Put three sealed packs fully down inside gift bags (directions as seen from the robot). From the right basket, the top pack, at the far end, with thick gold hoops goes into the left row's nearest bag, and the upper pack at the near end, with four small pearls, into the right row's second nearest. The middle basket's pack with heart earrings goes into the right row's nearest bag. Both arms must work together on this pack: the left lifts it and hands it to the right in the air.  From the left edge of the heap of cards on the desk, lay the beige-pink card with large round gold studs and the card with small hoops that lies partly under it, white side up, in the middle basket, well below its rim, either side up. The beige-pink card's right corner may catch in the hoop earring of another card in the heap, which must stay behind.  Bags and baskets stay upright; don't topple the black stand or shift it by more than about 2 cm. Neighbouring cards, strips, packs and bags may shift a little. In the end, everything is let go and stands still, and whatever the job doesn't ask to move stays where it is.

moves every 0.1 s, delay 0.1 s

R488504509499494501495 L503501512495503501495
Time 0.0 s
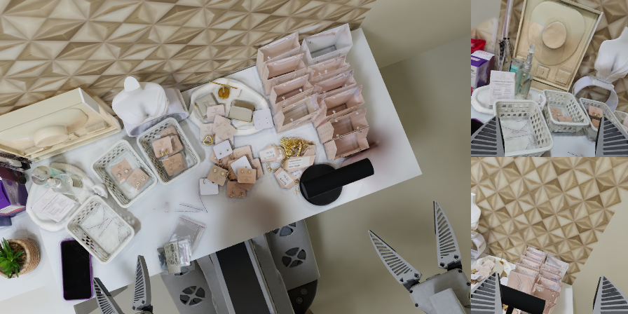C583 R578739248470534589585468541119e634761132 L430800219470535589586470541119e472766064

R477508517497488501495 L505502524490507502495
R466509525496481502494 L508496531490509503494
R459511530495478502494 L507493532491509504494
R454511531496476502494e522488553 L504491529492507504494e455558574
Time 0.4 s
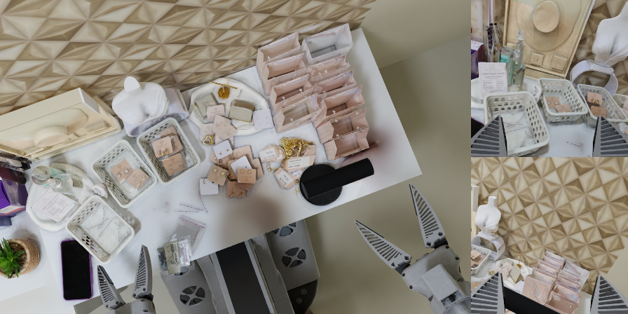C583 R568744256453538580577474558111e640760142 L432803226477548585590476538111e463780075

R454510530496476502494e517485550 L500491526494506504494e449536567
R455513530495476502494 L497495521494505504494e445515551
R455513530495476502494 L495495518495504504494
R455515529495476500494 L497497515496503503494
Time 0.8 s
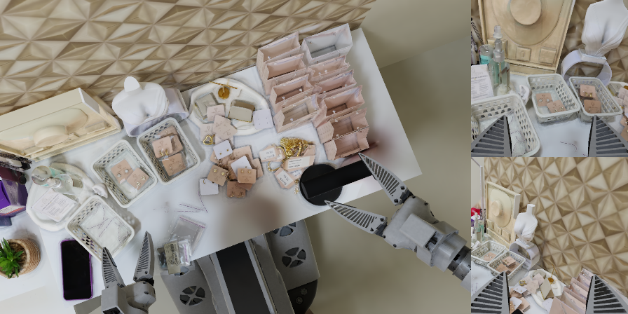C583 R548750270425540553551482584099e646754167 L434801235483556581593483532100e439788097

R455517529496476499494 L498500512495503503494e400405497
R455522526497476497494 L502504514491505503494e404382521
R456525524497476496494 L505505520488507503494e421379546
R464523518498481495494 L504504528487508504494e441386566
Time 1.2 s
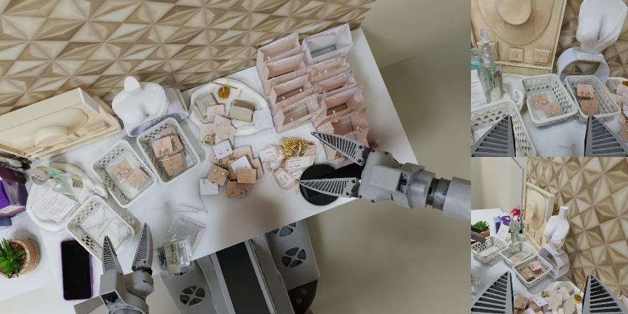C583 R534757280414544527524486596090e645747189 L435801240486561578595485528090e412763101

R473520513500485494494 L500502533486508506494e464381576
R482516507501490495494 L494495530491505506494e481423559
R488501507503494497494 L484483527497502507494e491470537
R490491509505495498494 L491480524500502504494
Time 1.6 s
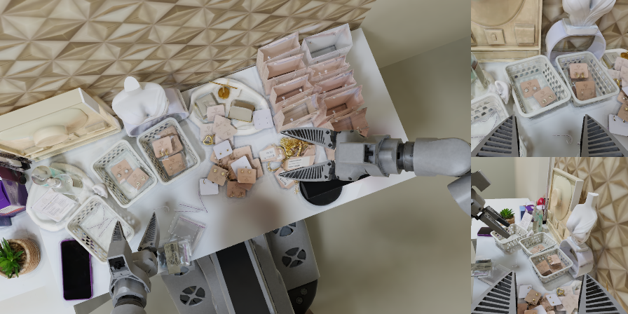C583 R524769282414551508504490599079e638743206 L438807248491574566597493521079e397731125

R489490510505494498494 L495479524500502503494
R487492509506493497494 L497480524501502503494
R487494509506492496494e487503529 L495479523501501503494
R484499508508490493494e481509535 L495479523501500503494
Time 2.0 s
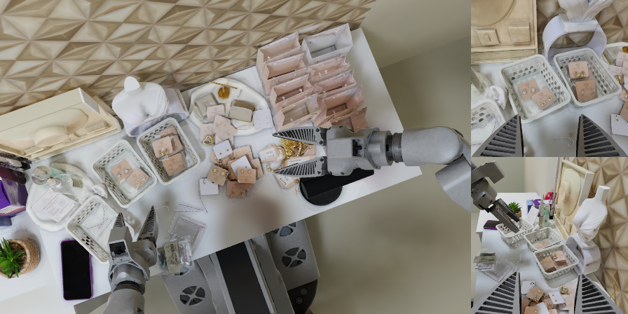C583 R521774283416555502496490599069e634747214 L439808252493578562598495518068e395727134

R481505507508488491494e471520540 L497481522501500503494
R473516504510484487500e458526549 L497479525501500503494
R466524502511480485500e449522552 L497478528501500504494
R465517502510482488500e455510543 L499479537499501505500
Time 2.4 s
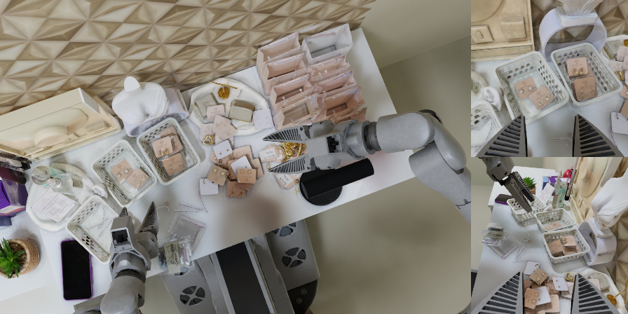C583 R516788283429570492474485596062e624753226 L440810255493582557599496517058e395719147

R473511504508487491500 L502482545497501505500e512458560
R486503504505494495500 L508489557495500505500e527454579
R494496502502498499500e499488506 L515502561492498505500
R500498502e506486501 L521509561492496506500
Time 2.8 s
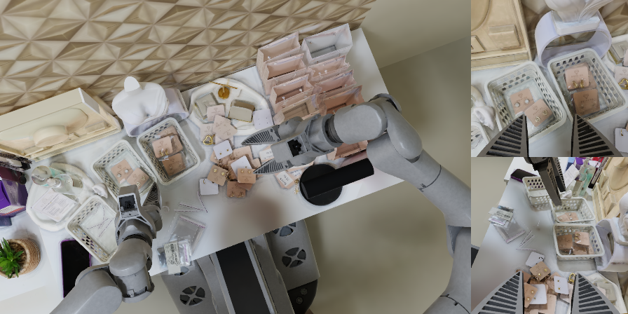C583 R509792284436576488462482591062e614755235 L442810273488587548598503519057e403707171

R501495503 L524520554492494506500
R500496503 L521518545494495505500
L518515537495496504500
Re504491500 L511512518497498502500e534499525
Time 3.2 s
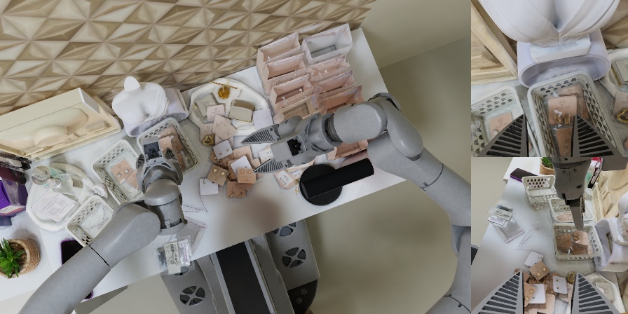C583 R509790284436576489463481591062e615752236 L449816290480590540596510525057e420702195

Re505491500 L506505505e514496509
R501496503 L502497502
L502498501
hold
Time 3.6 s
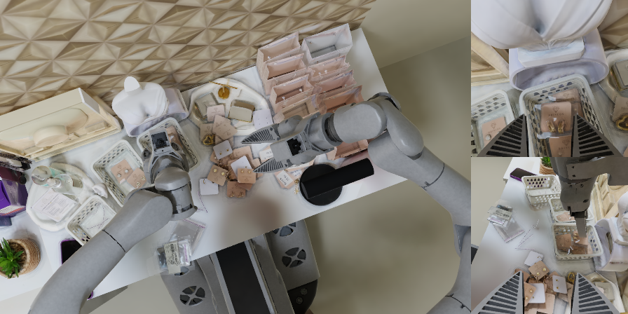C583 R509790285436576489463481591062e616750236 L450818293478590538596513526057e427702200

hold
hold
hold
hold
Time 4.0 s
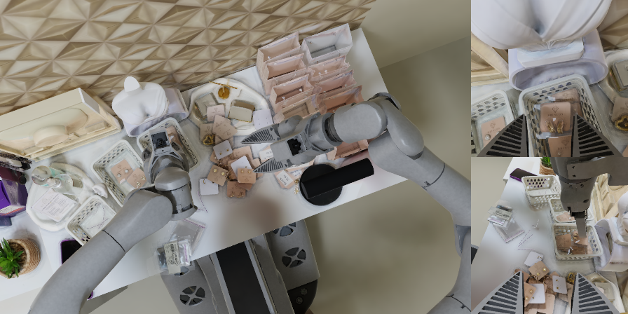C583 R509790285436576489463481591062e616750236 L451818293478590538596512526057e428702200

hold
L500513503499499500500
L499525507
L497531505
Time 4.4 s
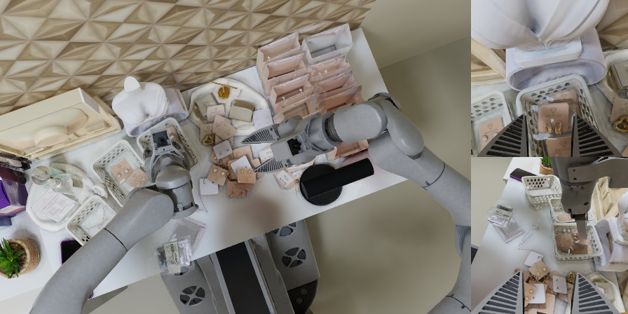C583 R509790285436576489463481591062e616750236 L451822294479590537596512527057e429704202

L497528503e514506509
L498525502e515501509
L501516505
L500508503
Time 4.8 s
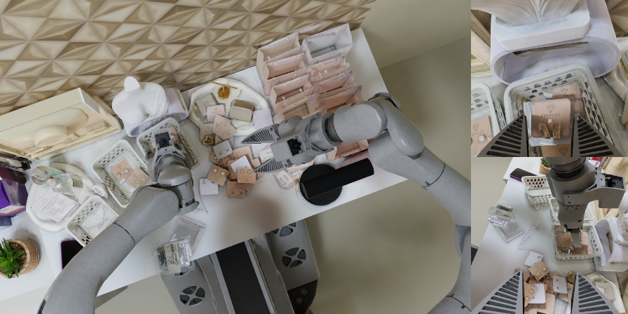C583 R509790285436576489463481591062e616750236 L451832294478591536596512527057e433707205

L498505500
L497501501
L497501501
L497501501
L498501501
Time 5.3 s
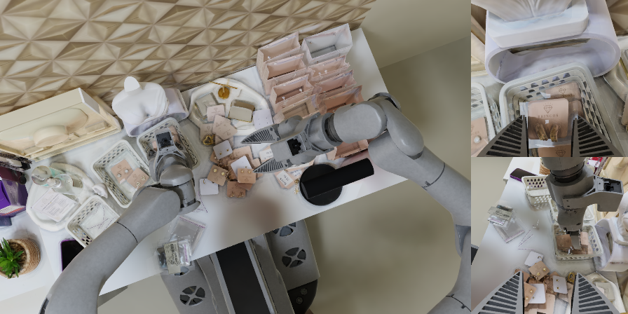C583 R509790285436576489463481591062e616750236 L451833295478590537596512527057e434707206

hold
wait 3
L500500500500500500495
L500500500500500500495
L500500500500500500494
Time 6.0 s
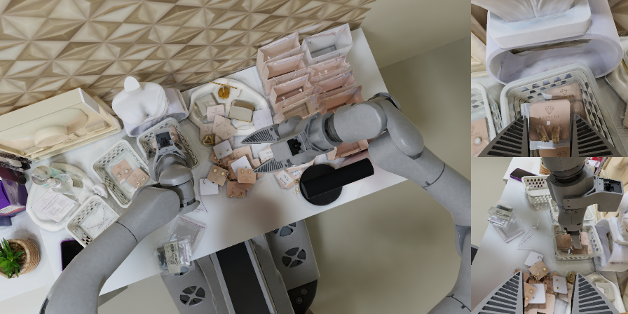C583 R509790285436576489463481591062e616750236 L451834295478590537596512527051e434708206

L500500500500500500494
L500500500500500500494
L500500500500500500494
L500500500500500500507
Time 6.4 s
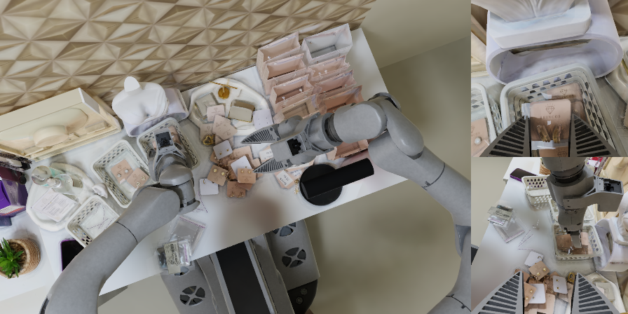C583 R509790285436576489463482591062e616750236 L451834295478590537596512527049e434707206

hold
L501487498
L501474496
L511464493502500496500
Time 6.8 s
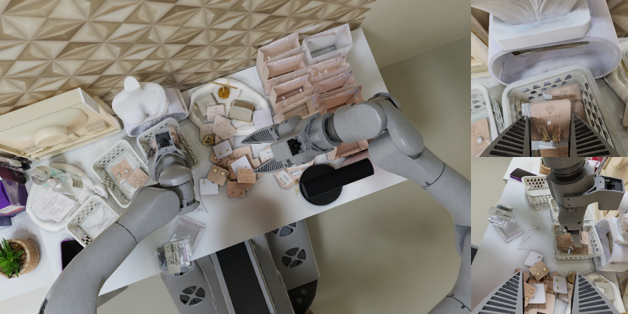C583 R509790285436576489463482591062e616750236 L451829294478590537596512527050e432704204

L519462491503501492500e487468481
L531467490505501485500e479473475
L542469492508502480500
L546475488509502478500
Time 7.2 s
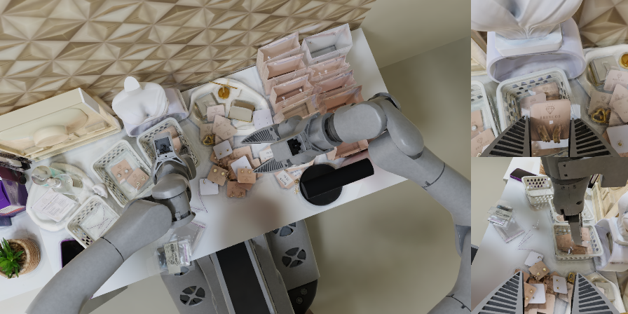C583 R509790285436576489463482591062e616750236 L461819291493590542597496525050e426697197

L546477487509503477500
L546477488509503477500
L546478488508502477500
L546480487508502477500e471526475
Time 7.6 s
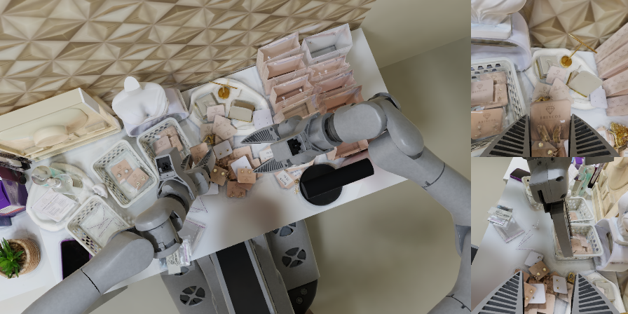C583 R509790285436576489463482591062e616750236 L480809287523582553591463518050e413699186

L546480487508503477500e473531477
L537488486505502481500
L530491488504501485500
L517494494503501492500
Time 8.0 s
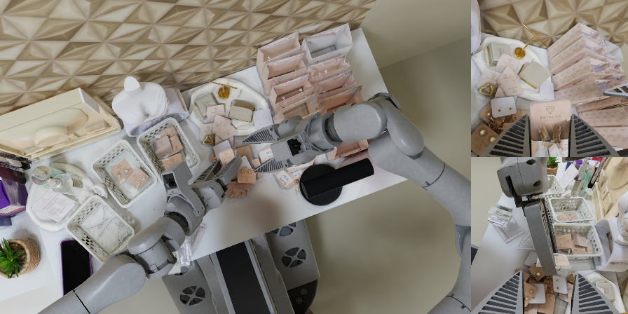C583 R509790285436576489463482591062e616750236 L498802282548564560576435509050e404708178

L505498497
L501499499
hold
L502499499
L502499499
L501499499
L501500499
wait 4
R494506498500498499500
R488513497501496498500
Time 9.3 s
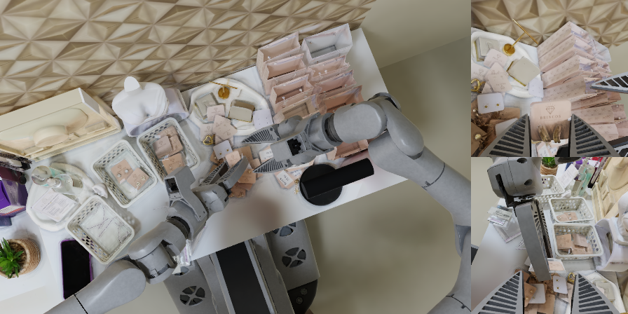C583 R508791284436576489462482591062e616750236 L499801282550562560574433508049e403710177

R486515498501496498500
R487513499
R489513499e498497503
R490513500e500495502
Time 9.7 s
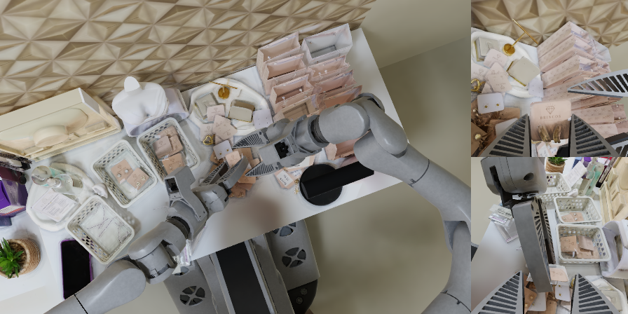C583 R503797283438577486458483589062e612752238 L499801282550562560574433508049e403710177

R494501502502500501495
R497498501501500501495
R500500499500500500494
R500500500500500500494
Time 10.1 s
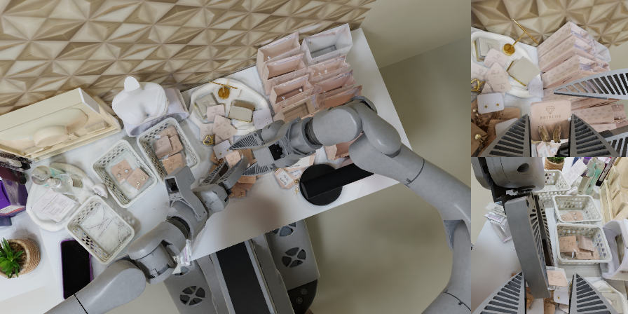C583 R501799283438577487458481589056e613751238 L499801282550562560574433508049e403710177

R500500500500500500494
R500500500500500500494
R500500501500500500494
R500500501500500500495
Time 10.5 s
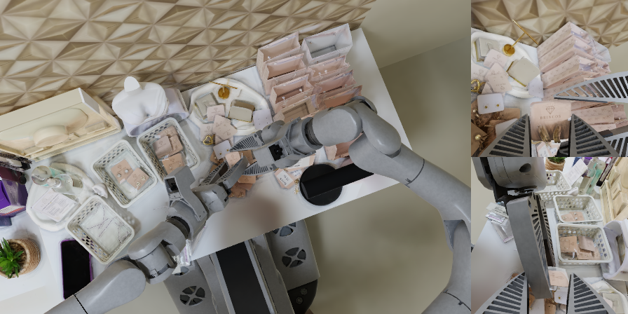C583 R501799283438577487458481589050e613751238 L499801282549562561574433508049e403710177

R500500501500500500495
R500500501500500500507
hold
hold
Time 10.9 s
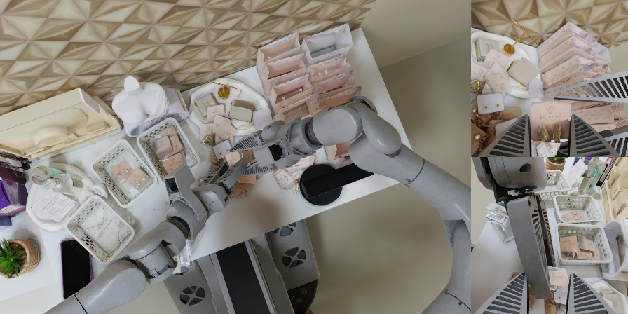C583 R501799283438577487458481589050e613751238 L499801282549562561574433508049e403710177

hold
R500500502
R499500503
R499500503
R500500503
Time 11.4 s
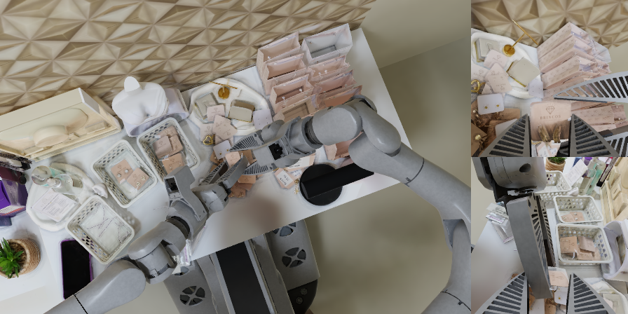C583 R501799283438577486458482589050e612751238 L499801282549562561574433508049e403710177

R500500502
R500500502
R500500502
R500500502
R500500502
hold
hold
hold
hold
hold
hold
hold
hold
R501499502
R502498502
R502498502
R501498502
R501498502
R501499502
R501499502
R501499502
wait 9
R501499501500500500514
R501499501500500500507
hold
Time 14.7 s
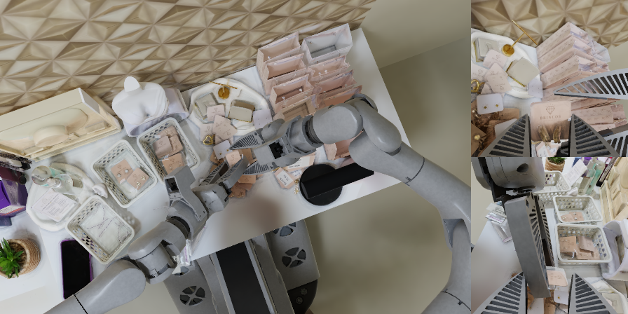C583 R502798283438577487458482589059e612751238 L499801282550562560574433508049e403710177

hold
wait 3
R500499501
hold
R500499501500500500495
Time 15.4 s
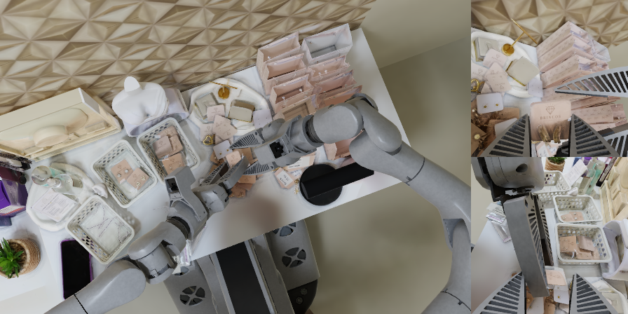C583 R502798283438577486458482589057e612751238 L499801282550562560574433508049e403710177

R500499500500500500495e502495500
R500499501500500500494
R499498502500501500494
R499499500500501500494
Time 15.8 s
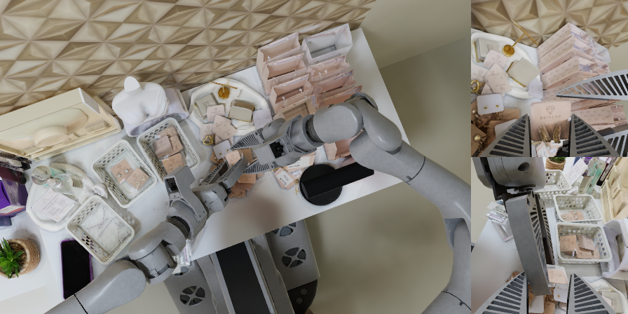C583 R502798284439578486457482589049e612750239 L499801282549562561574433508049e403710177

R499499500500500500494 L501501498
R499499500500500501495 L501501498
R499499500500500501495 L501501498
R499500500500500500507 L501501498
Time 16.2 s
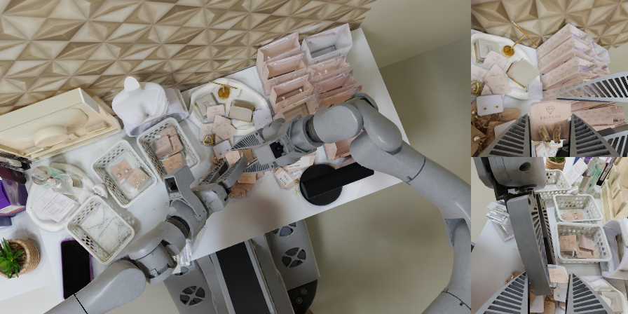C583 R502798284439578487458482589048e612750239 L499801282549562561574433508049e403710177

L501501498
L501501498
L501501498
L501501498
L501501498
L501501498
L501501498
L501501498
L501501498
L501501498
L501501498
L501501498
R499500500500501500504 L501501498
L501501498
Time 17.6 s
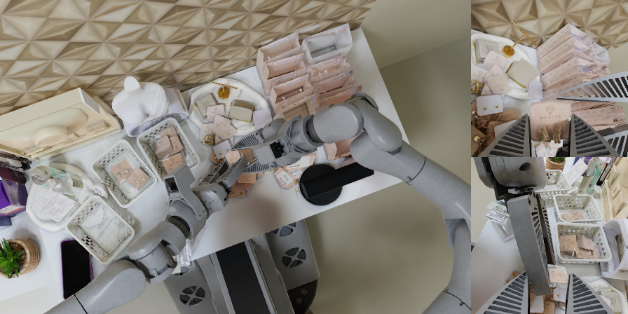C583 R502798284439578487458482589048e613750239 L499801282549562561574433508049e403710177

L501501498
L501501498
L501501498
L501501498
L501501498
L501501498
L501501498
L501501498
L501501498
L501501498
L501501498
L501501498
L501501498
L501501498
L501501498
L501501498
R499499500500500501514 L501501498
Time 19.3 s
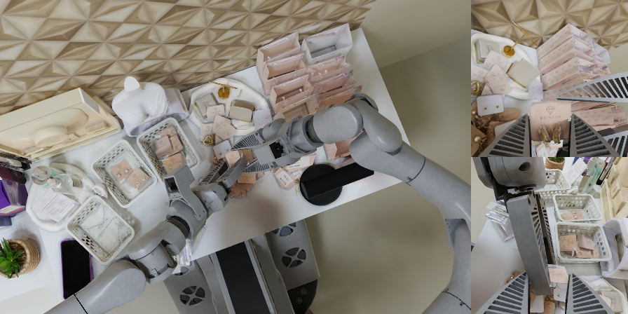C583 R502798284439578487458482589047e613750239 L499801282549562561574433508049e403710177

R499499500500500501510 L501501498
R499500499500500500506 L501501498
R500500498
hold
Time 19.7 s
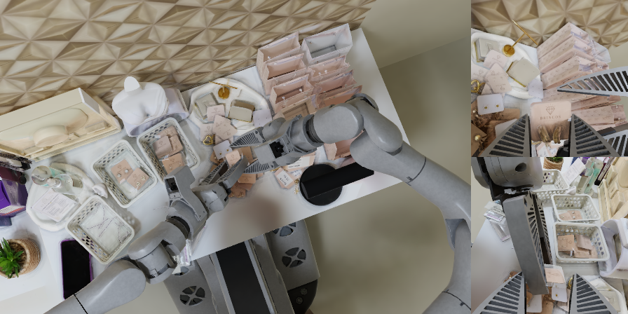C583 R502798284438578488458481589057e614750238 L499801282549562561574433508049e403710177

hold
R499500499502500505500
R499500500505500510500
R501501500506500512500
R502503500507500512500
R502504500504500507495
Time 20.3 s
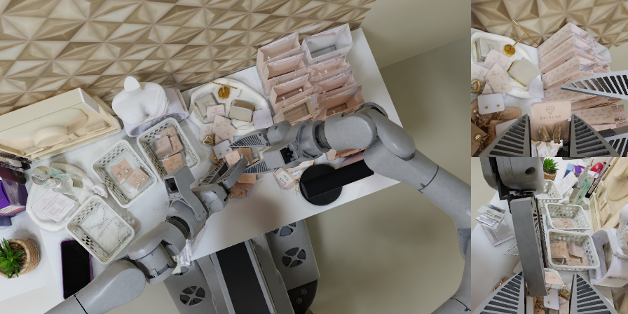C583 R501797284428569493462470587058e620751233 L499801282549562561574433508049e403710177

R503505500501500502495
R501502500500500500494
R501501501500501500494
R501500502500501500494
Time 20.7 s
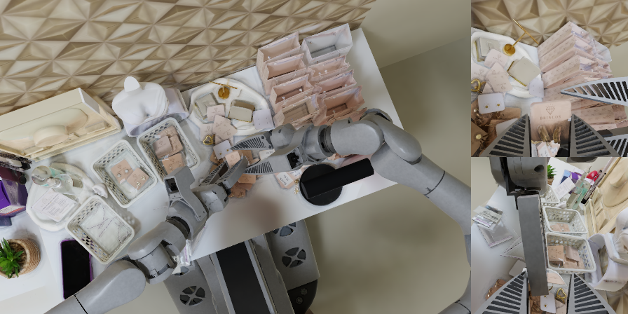C583 R501798284426567494462466586050e623751229 L499801282549562560574434508049e403710177

R501500503500501500494
R501500503500501500494
R500500503500501500494
R500500503500501500495
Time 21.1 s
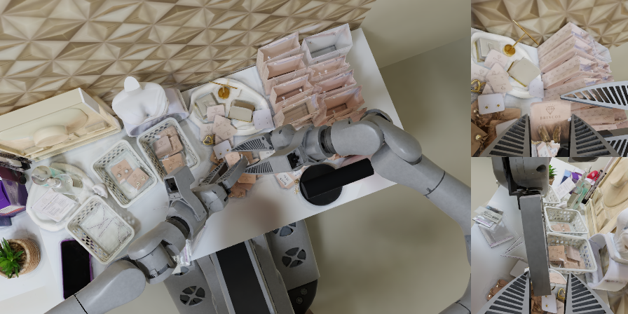C583 R502798283426567494463467586044e623751229 L499801282549562561574433508049e403710177

R501500503500501500495
R501500503501501500507
R500500503
R500500503
